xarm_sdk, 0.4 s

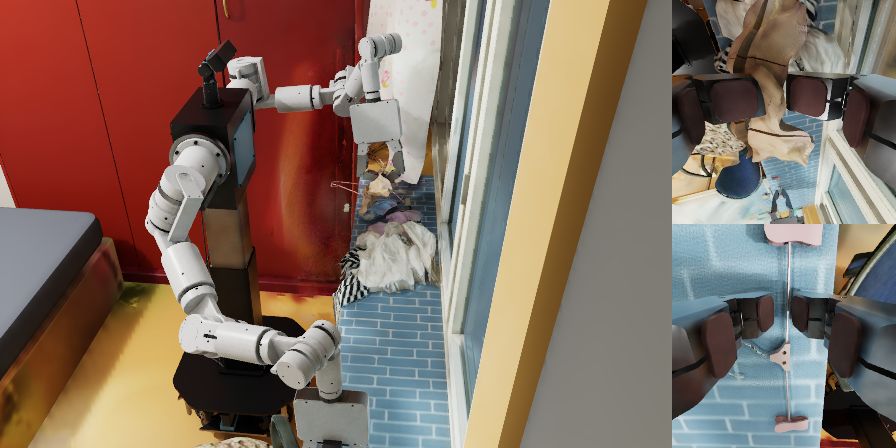R 459 -832 11, 6 -5 -100, -99 8 -6, 30. L 526 77 269, 17 -25 -95, 97 -13 21, 4. Camera 532 -1624 1276, -8 82 -56, 100 10 0
right.set_servo_cartesian([459.2, -831.5, 10.5, -176.4, -2.5, -94.7])
right.set_gripper_position(251)
left.set_servo_cartesian([526.3, 76.9, 268.8, 167.8, 12.6, 79.5])
left.set_gripper_position(36)

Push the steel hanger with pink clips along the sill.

right.set_servo_cartesian([459.8, -824.3, 10.0, -176.4, -2.5, -94.8])
right.set_gripper_position(283)
left.set_servo_cartesian([526.4, 76.9, 268.9, 167.8, 12.6, 79.6])
left.set_gripper_position(34)
